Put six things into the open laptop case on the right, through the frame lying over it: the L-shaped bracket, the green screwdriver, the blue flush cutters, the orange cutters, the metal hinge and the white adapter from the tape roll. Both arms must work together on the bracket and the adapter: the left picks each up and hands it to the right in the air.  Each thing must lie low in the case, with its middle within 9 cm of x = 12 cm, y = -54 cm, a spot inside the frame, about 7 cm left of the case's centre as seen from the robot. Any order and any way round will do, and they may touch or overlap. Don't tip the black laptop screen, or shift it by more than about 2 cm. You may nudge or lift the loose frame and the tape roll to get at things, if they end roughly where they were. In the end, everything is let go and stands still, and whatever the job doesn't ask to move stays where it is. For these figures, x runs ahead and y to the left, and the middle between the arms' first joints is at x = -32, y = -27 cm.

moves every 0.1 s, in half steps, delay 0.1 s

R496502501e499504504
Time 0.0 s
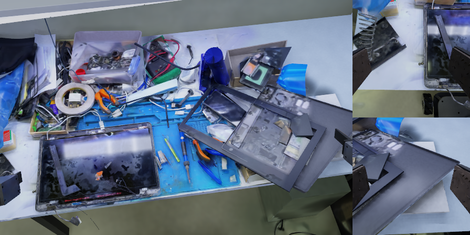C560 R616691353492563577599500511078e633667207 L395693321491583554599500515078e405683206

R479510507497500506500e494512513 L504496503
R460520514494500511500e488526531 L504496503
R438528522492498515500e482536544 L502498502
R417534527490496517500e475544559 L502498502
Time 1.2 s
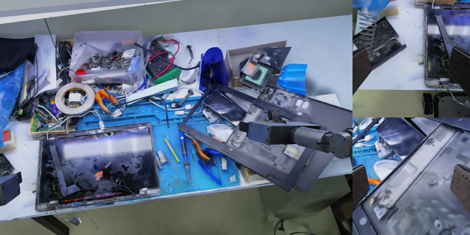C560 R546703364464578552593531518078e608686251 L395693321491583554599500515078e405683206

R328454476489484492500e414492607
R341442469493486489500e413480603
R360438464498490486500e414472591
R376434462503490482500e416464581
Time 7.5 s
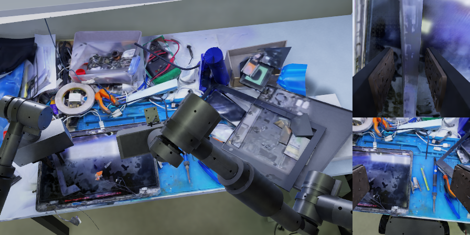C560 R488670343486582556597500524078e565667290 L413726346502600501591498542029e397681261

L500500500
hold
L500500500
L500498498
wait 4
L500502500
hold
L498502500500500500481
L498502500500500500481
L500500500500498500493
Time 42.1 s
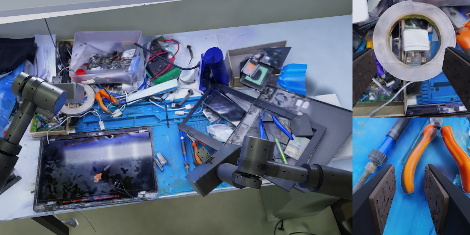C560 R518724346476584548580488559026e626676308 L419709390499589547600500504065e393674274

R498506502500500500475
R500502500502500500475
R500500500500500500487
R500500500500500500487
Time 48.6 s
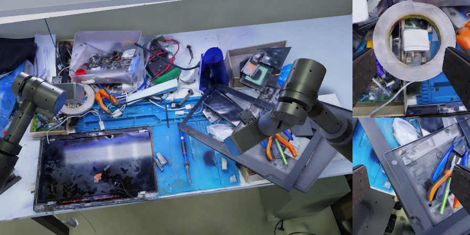C560 R542688347498595532582484554076e616669319 L419709390499589547600500504065e393674274

R420536507487458490500e452488513
R412542506485454490500e445484514
R407544501485450490500e439482514
R408546497485448492500e438478511
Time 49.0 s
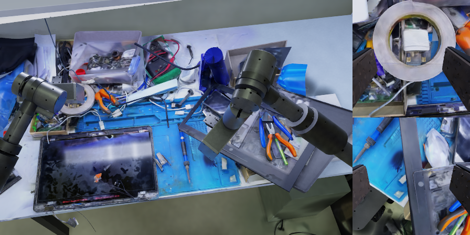C560 R524697348497598520556485581076e605665321 L419709390499589547600500504065e393674274

R410548495485448492500e436476511
R414552496485450492500e434474509
R420550495487452492500e436472507
R432548494491456493500e441474504
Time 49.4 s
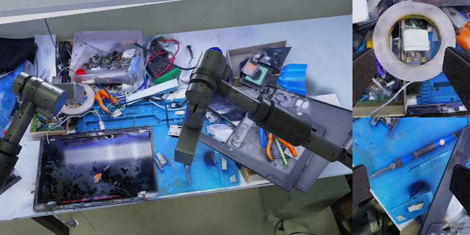C560 R505708347498600508520493598076e592660323 L419709390499589547600500504065e393674274

R440544496493458495500e445476500
R448540497492464497500e452478499
R458534498494470497500e458478498
R468526499496476497500e466482497
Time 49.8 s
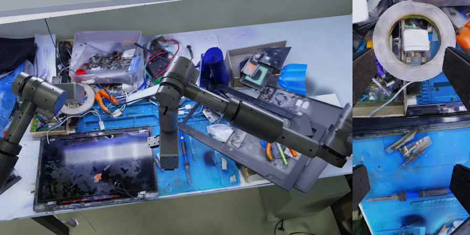C560 R494717347499600502491498600076e582656323 L419709390499589547600500504065e393674274

R478518501498484498500e474486498
R488510500498490498500e486492498
R494504497e495494503
Re505494509
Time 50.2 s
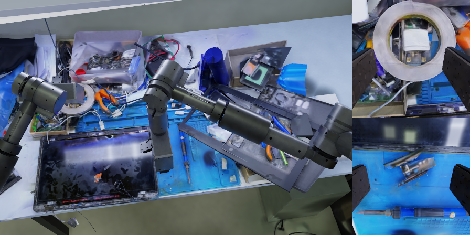C560 R490720346501600500482500598076e577654322 L419709390499589547600500504065e393674274

Re507492511
Re507494511
Re507494511
R500504500
R500506500
R500506500
R500508500e495520475
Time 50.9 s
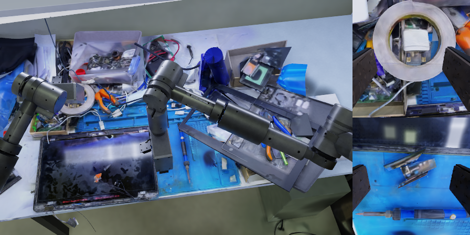C560 R490720346501600500482500598076e576655321 L419709390499589547600500504065e393674274

R500508500e492524471
R499508496
R500508498
R500506500
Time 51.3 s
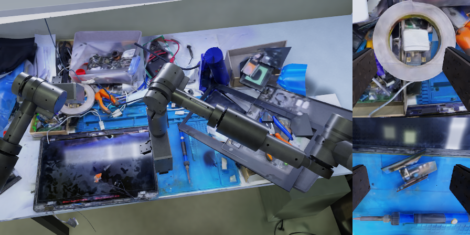C560 R490722346501600500482500598076e575658317 L419709390499589547600500504065e393674274

R500508500e497514479
R500508498e495518475
R501508496
R500508500
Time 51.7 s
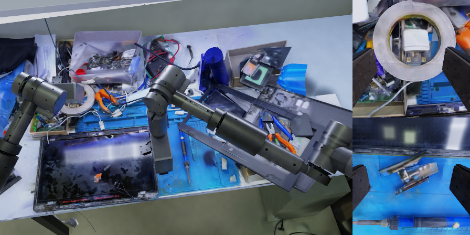C560 R490724346500600500482500598076e574659314 L419709390499589547600500504065e393674274

R500506500
R500504500e497512481
R500506502e495512479
R500508500
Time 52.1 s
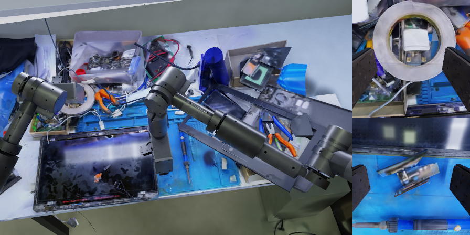C560 R490725346501600500482500598076e574660313 L419709390499589547600500504065e393674274

R500508500
R500508500
R500506502
R500504502e496510483
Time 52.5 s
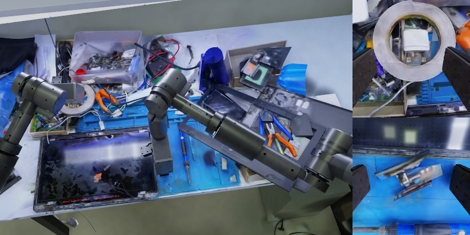C560 R490726346501600500483500598076e573661311 L419709390499589547600500504065e393674274

R500504500e495512479
R500506498
R500506498
R500506500
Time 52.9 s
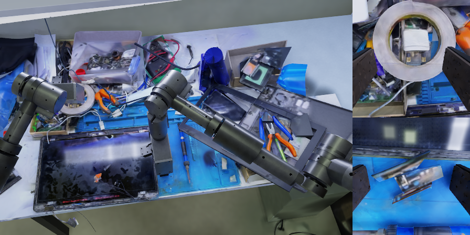C560 R490727346501600500483500598076e572662309 L419709390499589547600500504065e393674274

R500504502
R500504500
R500500500
hold
R500500498
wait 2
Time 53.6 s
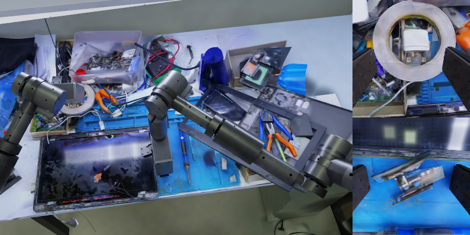C560 R490728346501600500483500598076e572662309 L419709390499589547600500504065e393674274

hold
R502500500500500500478
R502500500500500500478
R500500502500500500492
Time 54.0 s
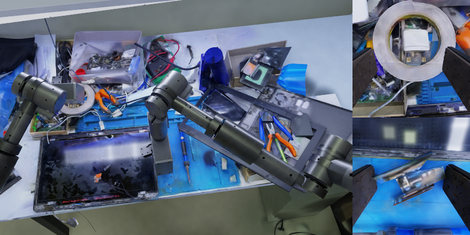C560 R490728347500600500483500598062e572662309 L419709390499589547600500504065e393674274

R500500500500500500493
R500500500500500500493
hold
R501486496
R501472492
R511458477
R522448461
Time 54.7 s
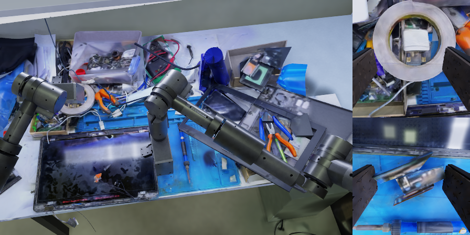C560 R491722344501600500482500598062e573663309 L419709390499589547600500504065e393674274

R535432481496500499490
R548418505490500499490e510498512
R529452510e503498505
R506490503
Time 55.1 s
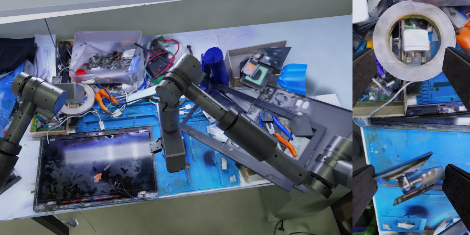C560 R499709342502600496483504598062e576664309 L419709390499589547600500504065e393674274

hold
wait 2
R526498514e516508502
R596490546493500503490e558526506
R687484577487502504490e608542509
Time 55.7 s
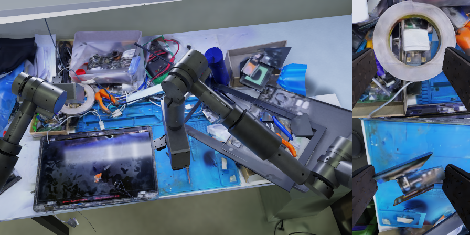C560 R507708346500600494481506598062e584667309 L419709390499589547600500504065e393674274

R759486583488504500490e643548502
R787484567492504497490e655542490
R762484535495504495490e638532479
R668486510499504496490e589516482
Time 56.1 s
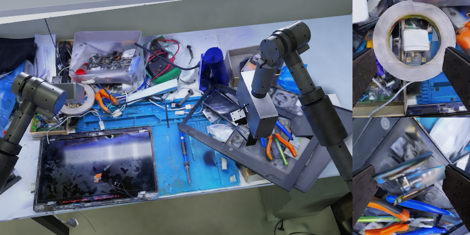C560 R564704360501599487483513598062e607674309 L419709390499589547600500504065e393674274

R569498500e538506491
R512500500
hold
hold
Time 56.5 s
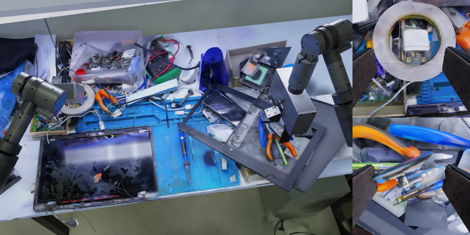C560 R572703359502599487484513598062e616676307 L419709390499589547600500504065e393674274

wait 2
R502512500
R502524500
R500524498
R500514498
R500504500498498498514
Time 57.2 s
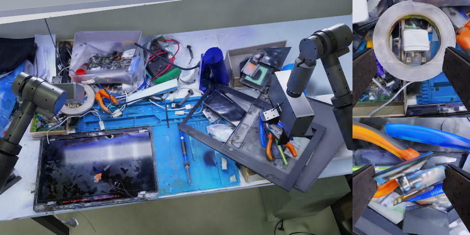C560 R572707359502599487484513598062e616677306 L419709390499589547600500504065e393674274

R500500500498498500511
hold
hold
hold
